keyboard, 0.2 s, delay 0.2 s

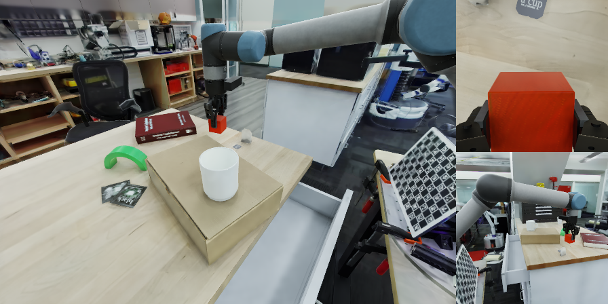R -44 295 652, 0 100 -1, -41 -1 -91, 47. Camera 390, -1 56 83, 100 2 0

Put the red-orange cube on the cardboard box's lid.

> a5 r15 s18 x40
